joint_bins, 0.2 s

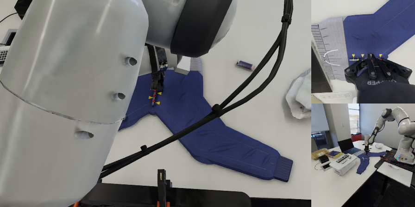R joints -30 54 19 -111 -40 157 -68, 554 -60 40, -3 2 -100, -100 6 3, 12. Camera 4 -199 850, 51 16 -85, 9 -99 -13

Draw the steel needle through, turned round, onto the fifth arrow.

128 128 128 128 128 128 128 34
